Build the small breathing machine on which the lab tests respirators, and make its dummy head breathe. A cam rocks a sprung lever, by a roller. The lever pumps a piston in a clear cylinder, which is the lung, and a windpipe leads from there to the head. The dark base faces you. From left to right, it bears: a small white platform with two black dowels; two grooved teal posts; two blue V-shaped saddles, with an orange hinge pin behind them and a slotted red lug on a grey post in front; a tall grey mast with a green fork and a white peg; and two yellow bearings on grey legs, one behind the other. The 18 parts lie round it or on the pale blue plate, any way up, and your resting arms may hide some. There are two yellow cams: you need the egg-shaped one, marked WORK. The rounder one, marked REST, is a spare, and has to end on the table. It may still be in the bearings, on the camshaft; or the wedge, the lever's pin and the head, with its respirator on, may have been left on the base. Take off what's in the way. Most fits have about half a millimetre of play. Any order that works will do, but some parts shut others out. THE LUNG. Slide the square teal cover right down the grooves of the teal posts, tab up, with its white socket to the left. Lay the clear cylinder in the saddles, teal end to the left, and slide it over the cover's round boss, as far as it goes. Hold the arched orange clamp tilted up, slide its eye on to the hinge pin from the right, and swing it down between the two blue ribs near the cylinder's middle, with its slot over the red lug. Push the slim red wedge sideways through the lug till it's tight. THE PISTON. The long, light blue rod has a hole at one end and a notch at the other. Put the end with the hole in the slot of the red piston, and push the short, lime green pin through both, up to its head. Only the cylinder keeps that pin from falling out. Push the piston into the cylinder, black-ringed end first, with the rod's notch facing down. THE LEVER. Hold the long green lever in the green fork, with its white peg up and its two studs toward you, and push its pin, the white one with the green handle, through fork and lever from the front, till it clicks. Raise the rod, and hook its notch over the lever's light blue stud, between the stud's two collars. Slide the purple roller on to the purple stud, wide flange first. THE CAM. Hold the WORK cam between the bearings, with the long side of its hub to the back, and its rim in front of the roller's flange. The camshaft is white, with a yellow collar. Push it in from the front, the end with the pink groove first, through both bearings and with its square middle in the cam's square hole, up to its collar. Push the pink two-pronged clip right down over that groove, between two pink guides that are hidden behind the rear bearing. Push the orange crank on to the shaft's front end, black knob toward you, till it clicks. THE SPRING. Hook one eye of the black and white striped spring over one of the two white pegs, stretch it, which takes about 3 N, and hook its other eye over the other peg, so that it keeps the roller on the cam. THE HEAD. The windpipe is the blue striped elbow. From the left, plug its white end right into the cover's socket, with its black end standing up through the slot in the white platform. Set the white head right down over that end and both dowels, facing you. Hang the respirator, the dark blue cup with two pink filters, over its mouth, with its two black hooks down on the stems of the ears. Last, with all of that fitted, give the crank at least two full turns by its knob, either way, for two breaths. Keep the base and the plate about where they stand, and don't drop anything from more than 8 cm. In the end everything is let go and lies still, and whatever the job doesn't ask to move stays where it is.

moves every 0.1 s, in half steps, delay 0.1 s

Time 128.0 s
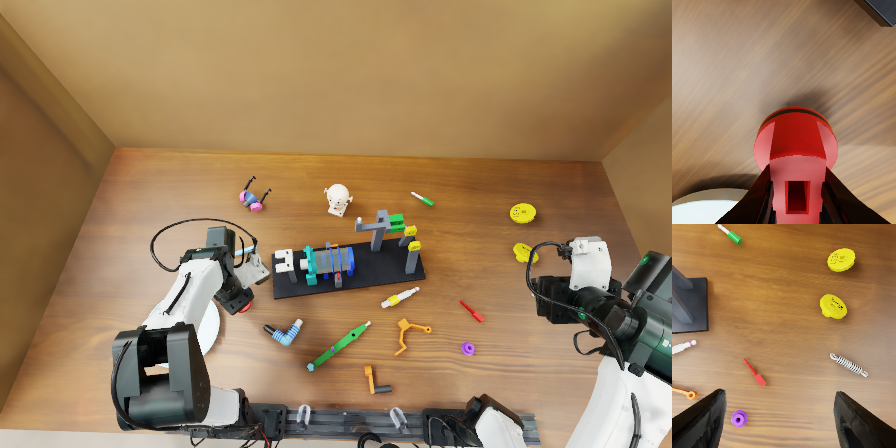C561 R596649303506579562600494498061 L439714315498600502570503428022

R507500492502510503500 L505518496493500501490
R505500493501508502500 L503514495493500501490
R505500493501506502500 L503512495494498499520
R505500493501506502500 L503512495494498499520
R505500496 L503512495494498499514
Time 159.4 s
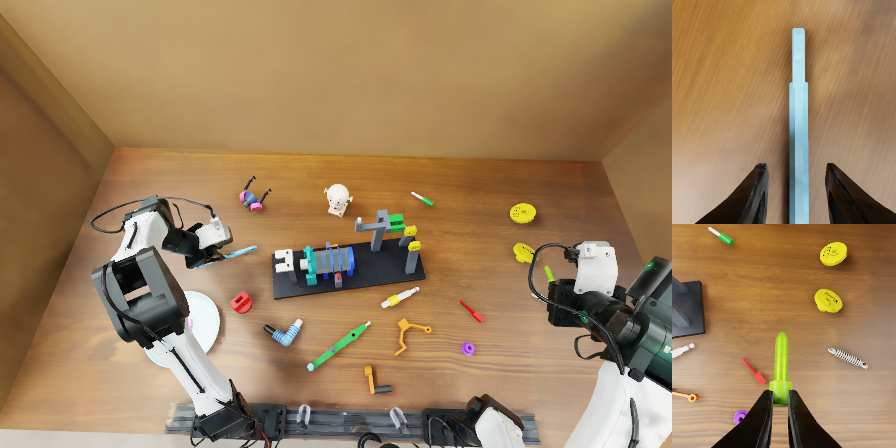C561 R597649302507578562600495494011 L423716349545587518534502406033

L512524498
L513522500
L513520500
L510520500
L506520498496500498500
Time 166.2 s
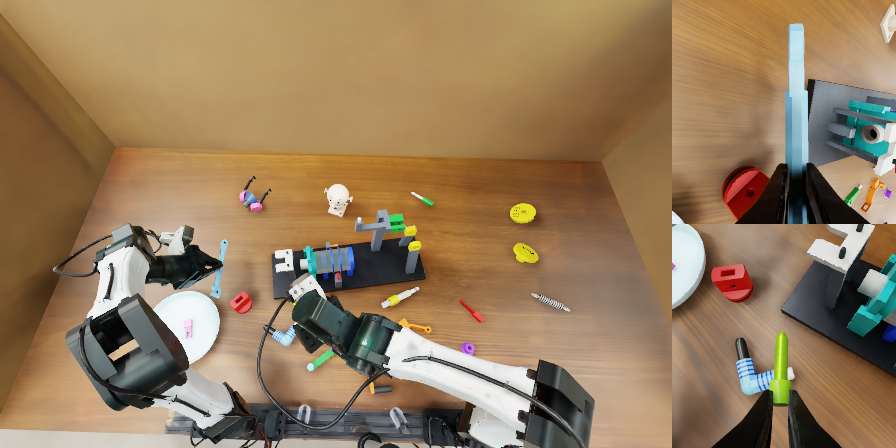C561 R479689299450576541575514565011 L429697332557573537569433527011

R462590471500500500490 L499464493494470482490
R466590473499500498490 L499464493494470482490
R469592474499500498490 L498464491495470481490
R467594478500500500490 L498466491494468479490
R471594477500498500490 L499466493495470481490
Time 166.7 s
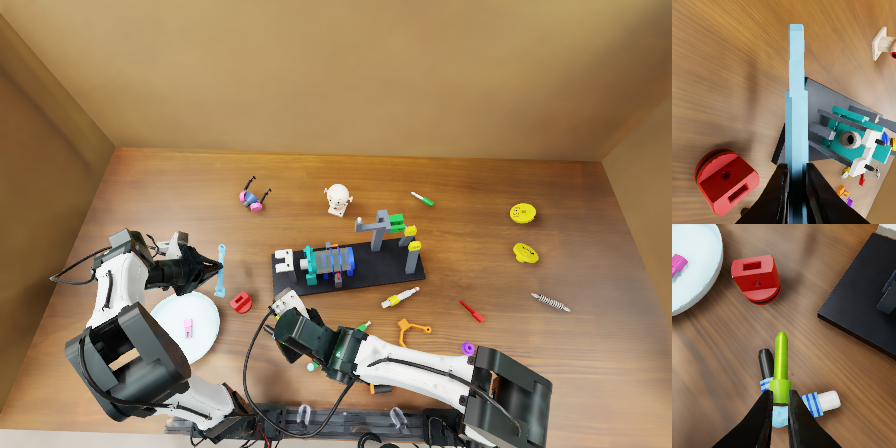C561 R468700297444572541573518566011 L430696330558571540557430543011

R473598478500498500490 L499466493494468479490
R472596481500498503490 L499466493491468479490
R481584479498498501490 L498466494492472481490
R482568499502500503490 L499466493493470478490
R469548519506500511490 L503466488490466475490
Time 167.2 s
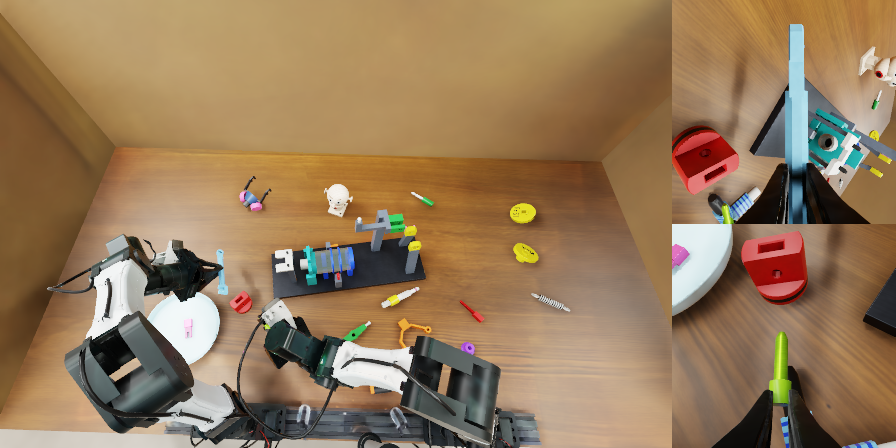C561 R458715297438566542570523568011 L431694328559568543538429559011

R473526521507502512490 L503466485488462472490
R481504518507502512490 L504464486485460471490
R490492513505502509490 L503466488484460470490
R498500507 L503466488485460468490
R502508503 L503468488484460467490
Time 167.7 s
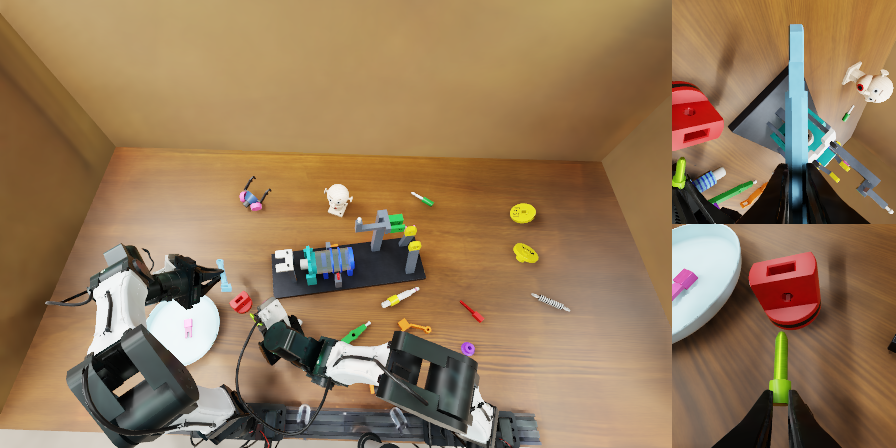C561 R454716299432559544568527568011 L433692324560564547511435575011

R501506502 L503468488484460467490
R501508502 L503468488484462467490
R501508502 L503470488484462467490
R501508502 L506470488484462467490
R503506500 L506470488483462465490
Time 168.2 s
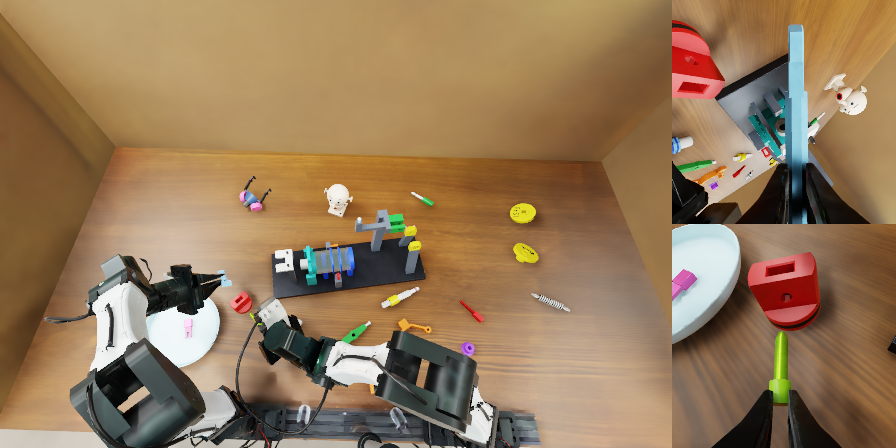C561 R454716300432559544568527568011 L435690320561560551482447583011

L506470488483462465490
L504472489483462465490
L506472488483464462490
L504472489483464462490
L506474488483464462490
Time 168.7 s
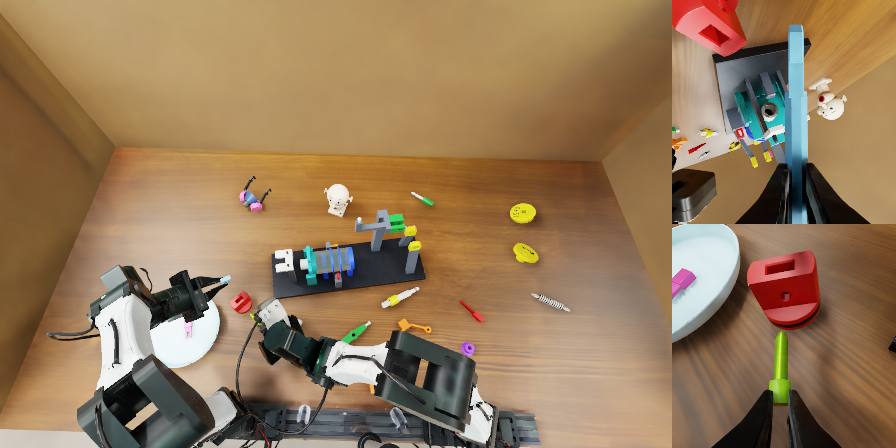C561 R453716300432558544568527568011 L437688318561556555458464583011

L506474488483466462490
L504474489484466464490
L504476489484468464490
L505476491486472470490
L502476493489476473490
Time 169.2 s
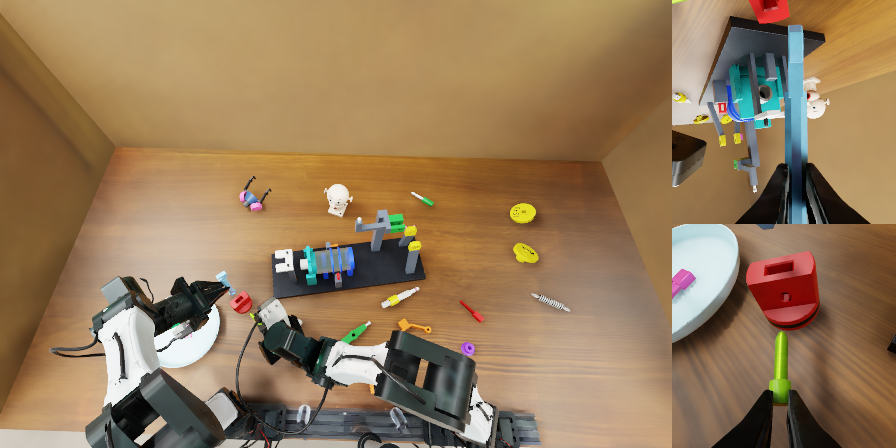C561 R454716300432558545568526568011 L439687314562551560436489576011

L498488497493482478490
L497500500496488482490
L497506500497492487490
L496508501498492488490
L494500502501494492490
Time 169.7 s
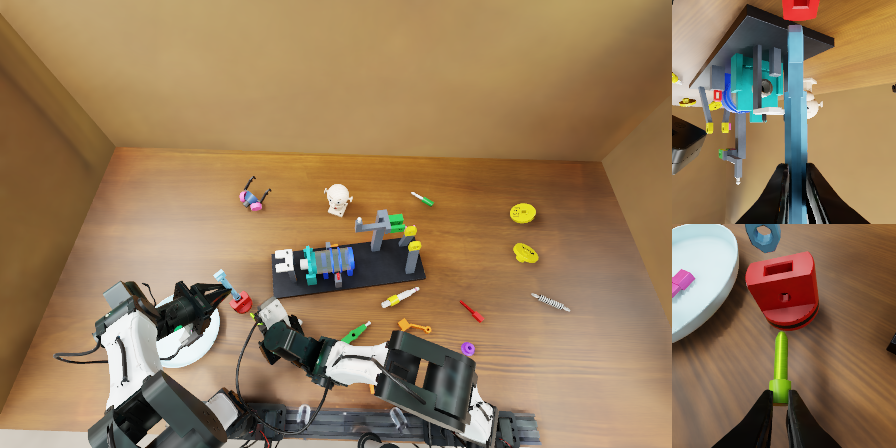C561 R454716300432558545568526568011 L440689314562550560431499572011

L497500502501496494490
L500502503
L501506502503498498490
hold
hold
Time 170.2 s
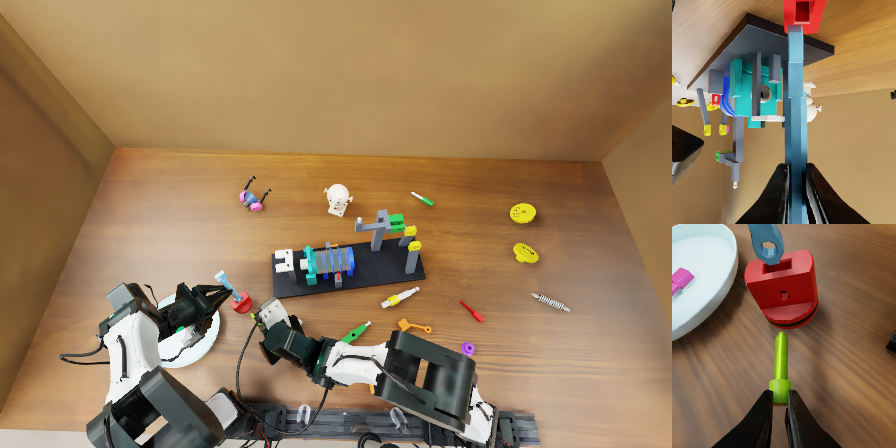C561 R454717300433559545568526568011 L440691314562550560430501572011

L498494501
L498494501
L498494501
L500494503
L500494503
L500496500
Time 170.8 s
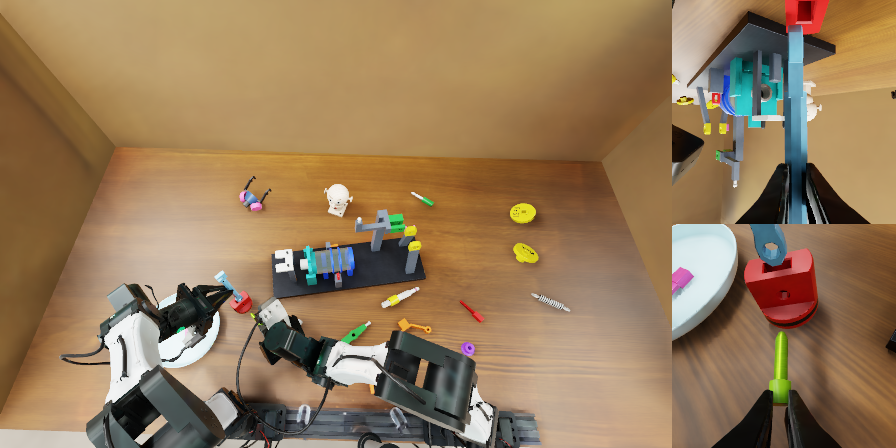C561 R454717300433559545568526568011 L440690314563549561430501571011

hold
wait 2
L503498500501502504490
L507498499502502509490
L507500499502502509490
L504504499501500507490
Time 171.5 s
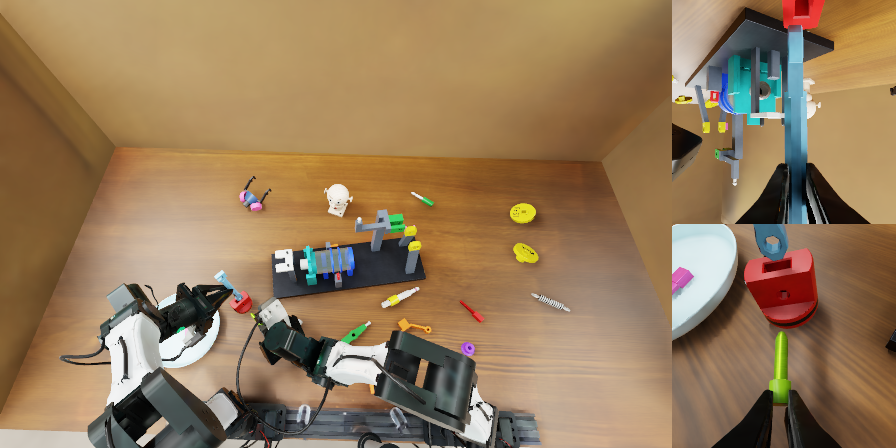C561 R454717300433559545568526568011 L440690314562548562430499571011

L504508499498500507490
L504508499497500505490
L498510501495500504490
L494514502
L494514502
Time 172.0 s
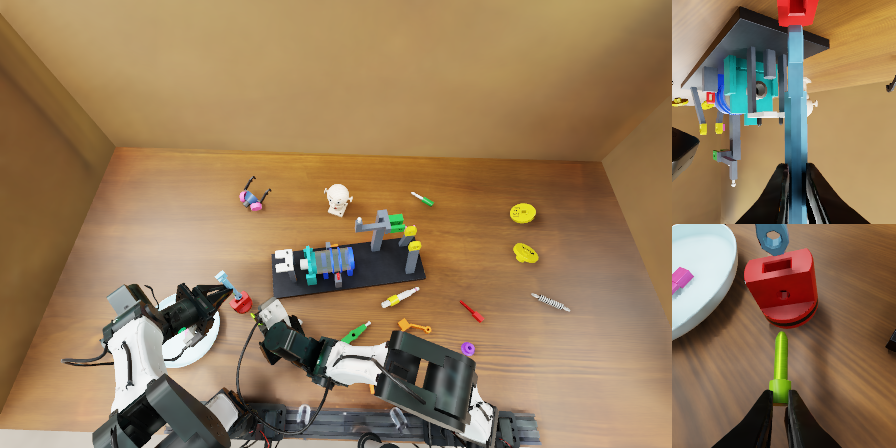C561 R454717300433559545568526568011 L440690314561548563429497570011

L496512501
L496508501
L496508501
L496508501
L496508501
L496508501
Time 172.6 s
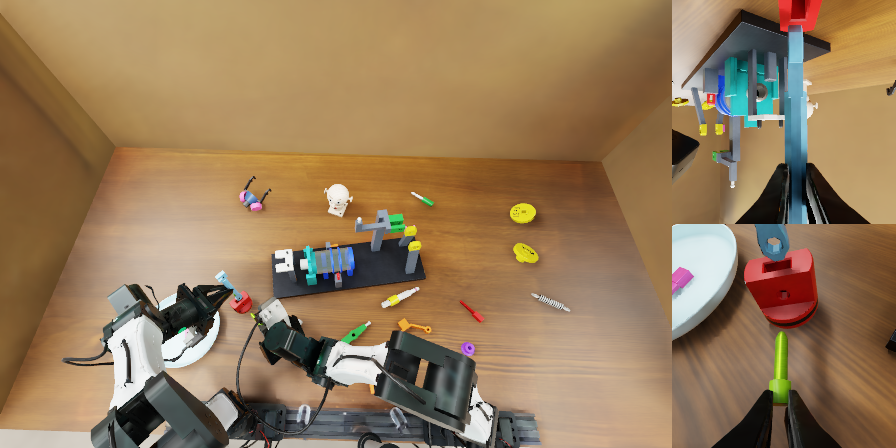C561 R454717300433559545568526568011 L440691314561549563429498570011

L496504501
hold
hold
L500496503
L500496503
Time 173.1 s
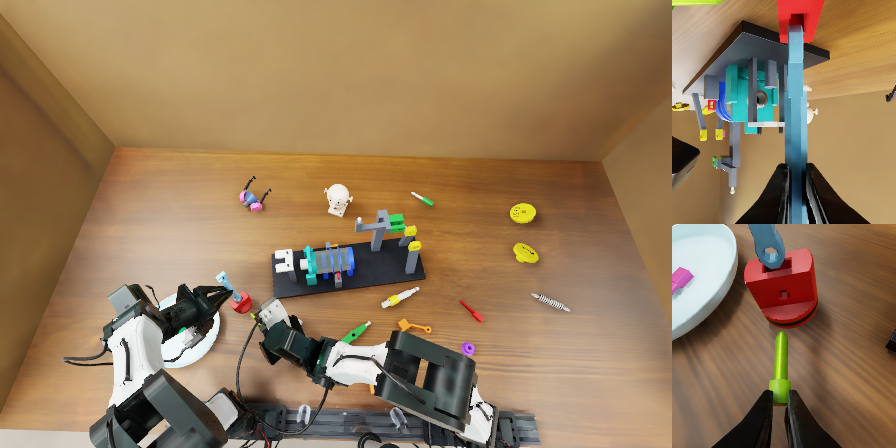C561 R454717300433559545568526568011 L440692314560550562429498570011

L500496503
L500496503
L500496503
L500496503
L500496503
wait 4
L497506500499498498490
L497512500
L496516498498498497490
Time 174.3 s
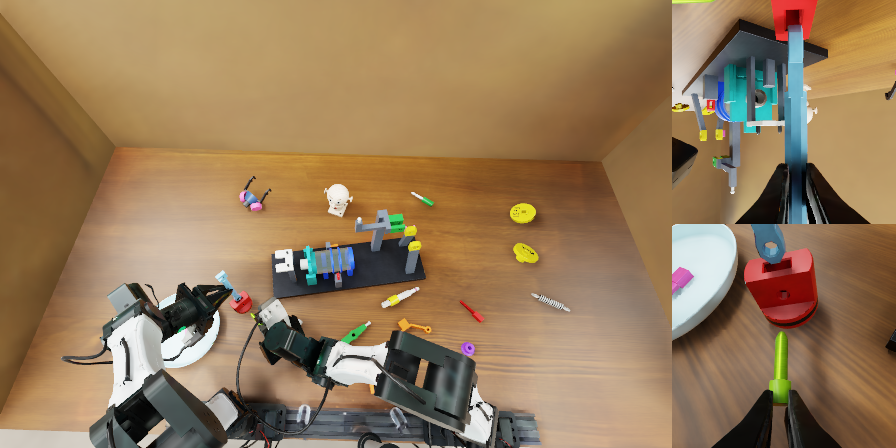C561 R454717300433559545568526568011 L439692315560550562429497570011

L499518496496498495490
L501518494
L501518494
L501520492
L503518490
